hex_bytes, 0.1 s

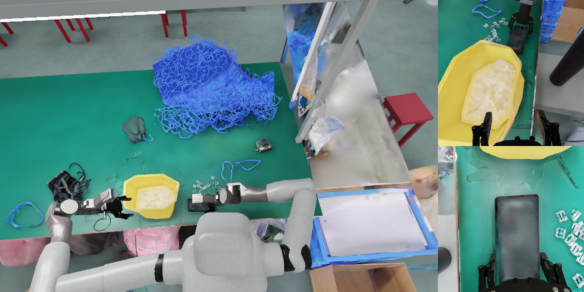R -72 1336 401, -46 88 10, 0 -11 99, 66. L -419 1158 339, 71 67 21, 29 -1 -96, 70. Camera 1359, 0 87 50, 100 0 0

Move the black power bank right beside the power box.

84B810785800800800A40800800800800800800000
